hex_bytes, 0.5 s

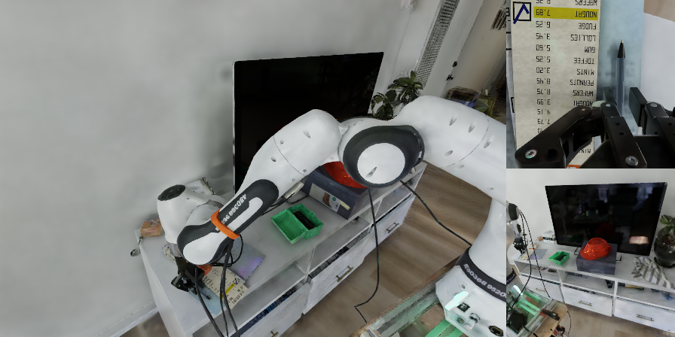R -134 710 444, 13 99 -9, -59 0 -81, 21. Camera 731, 3 53 85, 100 -5 0

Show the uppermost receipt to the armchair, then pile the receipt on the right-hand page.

83C7FA66D8077B26B3C27
